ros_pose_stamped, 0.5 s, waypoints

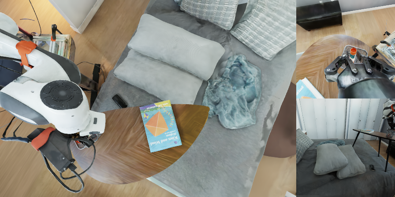R 460 -451 92, -31 -43 -85, -78 63 -3, 38. Camera 742 -342 622, 0 13 -99, 100 2 0
pose: {position: {x: 0.4599, y: -0.4513, z: 0.0924}, orientation: {x: 0.409, y: -0.870, z: 0.133, w: 0.241}}
gripper: {position: 0.0383}

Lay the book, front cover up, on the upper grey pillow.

pose: {position: {x: 0.5712, y: -0.3336, z: 0.1131}, orientation: {x: 0.326, y: -0.873, z: 0.338, w: 0.127}}
gripper: {position: 0.0542}
